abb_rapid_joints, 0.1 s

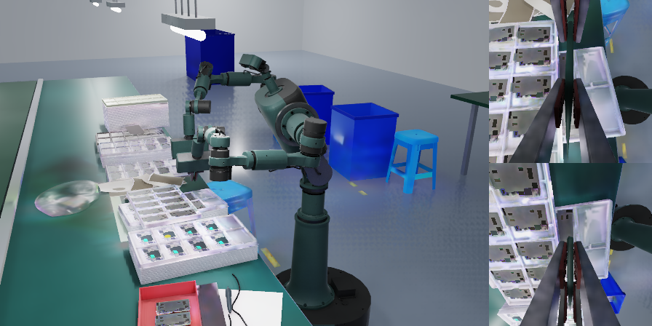R joints 33 103 154 68 104 -67 -21, 585 -36 156, 1 0 -100, -99 -15 -1, 6. L joints -36 75 12 -104 -90 47 -9, 575 28 151, 9 -53 -84, -99 -15 0, 7. Base. Head 11 62. Camera 638 1837 871, -14 -93 -34, -99 15 0
T_ROB_R: MoveAbsJ [32.6,103.2,154.0,67.9,104.3,-66.6,-21.3], vmax, fine, tool0;
T_ROB_R: g_MoveTo 6.0;
T_ROB_L: MoveAbsJ [-36.0,75.1,11.5,-103.8,-89.5,46.5,-8.9], vmax, fine, tool0;
T_ROB_L: g_MoveTo 7.4;
Set_base [0.0,0.0,0.0];
Set_head [11.1,62.0];

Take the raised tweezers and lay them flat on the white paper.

T_ROB_R: MoveAbsJ [32.6,103.2,154.0,67.9,104.3,-66.6,-21.4], vmax, fine, tool0;
T_ROB_R: g_MoveTo 29.8;
T_ROB_L: g_MoveTo 0.0;
